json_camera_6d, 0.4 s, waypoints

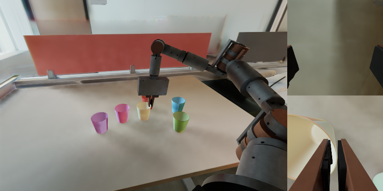R 35 43 720, -8 88 46, 98 -1 21, 6. L -625 862 398, -31 66 68, 80 -20 57, 72. Base. Head -36 29. Camera 476, 0 -87 -48
{"right": {"position": [0.035, 0.043, 0.720], "rotation": [-0.188, -0.471, 0.862, 0.979, -0.014, 0.206], "gripper": 0.006}, "left": {"position": [-0.625, 0.862, 0.398], "rotation": [-0.514, -0.720, 0.466, 0.799, -0.205, 0.565], "gripper": 0.072}, "base": [0.000, 0.000, 0.000], "head": [-0.628, 0.500]}

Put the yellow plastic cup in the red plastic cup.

{"right": {"position": [0.036, 0.034, 0.716], "rotation": [-0.185, -0.475, 0.860, 0.979, -0.013, 0.203], "gripper": 0.000}, "left": {"position": [-0.625, 0.862, 0.398], "rotation": [-0.514, -0.719, 0.467, 0.799, -0.205, 0.565], "gripper": 0.071}, "base": [0.000, 0.000, 0.000], "head": [-0.626, 0.498]}
